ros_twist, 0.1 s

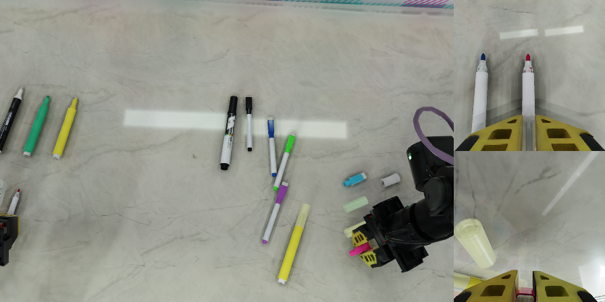R 259 -216 30, -17 40 -90, -90 -44 -3, 10. L 283 380 17, 56 -6 -83, -10 -99 0, 8. Camera 149 3 755, 35 1 -94, 4 -100 0

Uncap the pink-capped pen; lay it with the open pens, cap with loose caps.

right_twist: {linear: {x: -0.006, y: -0.001, z: -0.006}, angular: {x: -0.02, y: 0.03, z: -0.01}}
right_gripper: {position: 0.000}
left_twist: {linear: {x: 0.000, y: 0.000, z: 0.000}, angular: {x: 0.01, y: 0.01, z: -0.03}}
left_gripper: {position: 0.000}
